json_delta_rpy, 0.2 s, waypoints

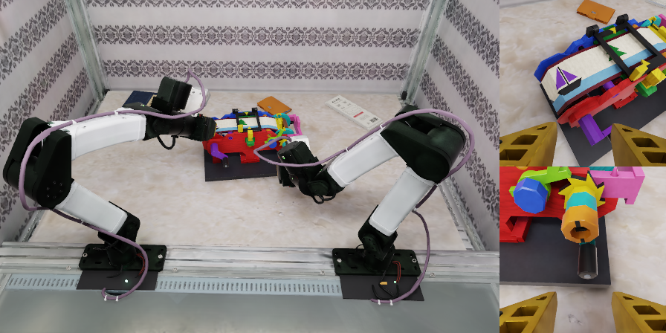R 263 -115 62, 84 13 -53, 16 -99 1, 38. L 300 129 174, 71 -37 -61, -41 -91 7, 36. Camera -534 -14 820, 73 2 -69, 2 -100 0

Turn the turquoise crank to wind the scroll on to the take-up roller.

{"right": {"position": {"x": 3.0, "y": 0.2, "z": 5.0}, "rotation": {"roll": 0.6, "pitch": -1.4, "yaw": -1.0}}}
